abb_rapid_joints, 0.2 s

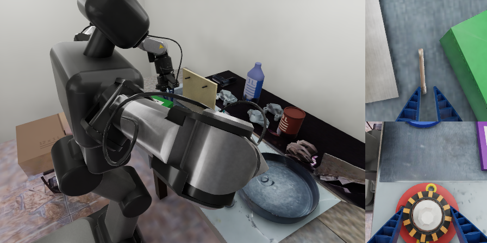R joints -44 -107 69 -121 47 -41 -1, 236 -249 26, 0 58 -82, 100 -1 0, 64. L joints -65 77 -66 -100 -74 -65 -32, 363 229 20, -2 -34 -94, -100 1 2, 18. Camera -111 -650 659, 42 67 -62, 84 -54 0
T_ROB_R: MoveAbsJ [-44.0,-107.3,69.4,-121.3,46.8,-40.8,-1.0], vmax, fine, tool0;
T_ROB_R: g_MoveTo 63.8;
T_ROB_L: MoveAbsJ [-64.7,77.4,-65.9,-99.9,-74.5,-64.5,-31.6], vmax, fine, tool0;
T_ROB_L: g_MoveTo 17.8;

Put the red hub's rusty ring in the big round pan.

T_ROB_R: MoveAbsJ [-46.5,-112.1,66.8,-123.7,43.4,-44.6,0.2], vmax, fine, tool0;
T_ROB_R: g_MoveTo 53.0;
T_ROB_L: MoveAbsJ [-65.7,81.7,-61.5,-98.7,-64.4,-70.1,-21.7], vmax, fine, tool0;
T_ROB_L: g_MoveTo 27.8;
